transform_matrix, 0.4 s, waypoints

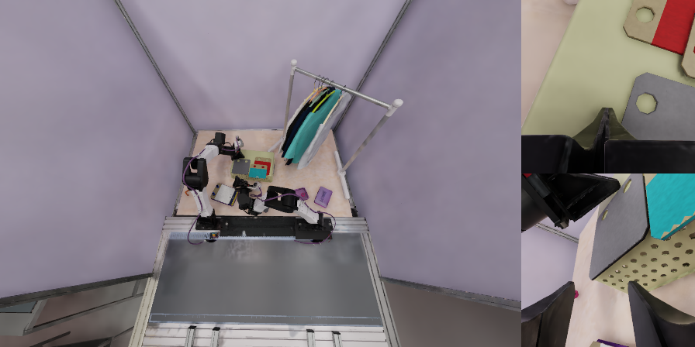R 260 145 101, 100 3 0, 1 -51 -86, 50. L 433 136 99, 19 -85 -49, -98 -22 0, 0. Camera -164 -15 962, 47 3 -88, 1 -100 -3
right matrix: 0.027 0.015 1.000 0.260 -0.860 -0.509 0.031 0.145 0.509 -0.861 -0.001 0.101; gripper: 0.050
left matrix: 0.110 -0.976 0.186 0.433 -0.480 -0.216 -0.850 0.136 0.871 0.004 -0.492 0.099; gripper: 0.000

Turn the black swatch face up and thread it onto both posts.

right matrix: 0.027 0.016 1.000 0.259 -0.864 -0.502 0.031 0.145 0.502 -0.865 0.000 0.103
left matrix: 0.116 -0.976 0.182 0.431 -0.484 -0.216 -0.848 0.136 0.868 0.010 -0.497 0.095; gripper: 0.029
